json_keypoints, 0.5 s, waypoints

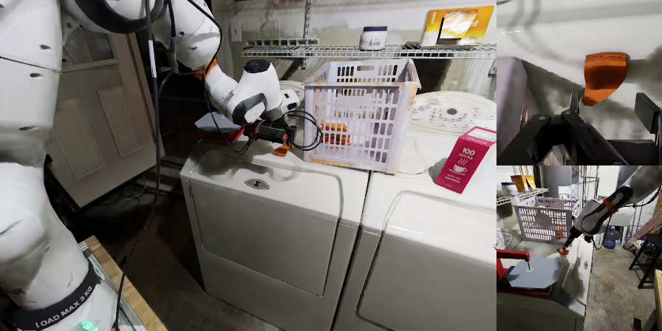R 721 6 49, 51 10 -86, -19 98 0, 59. Camera 44 -455 449, 62 58 -52, 67 -75 -4
{"arm": {"points": [660.4, -6.0, 151.9, 728.6, -32.4, 48.9, 713.4, 45.1, 49.3]}}

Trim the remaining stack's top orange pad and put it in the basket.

{"arm": {"points": [657.8, -5.4, 122.0, 726.3, -32.7, 19.3, 711.3, 45.2, 19.3]}}
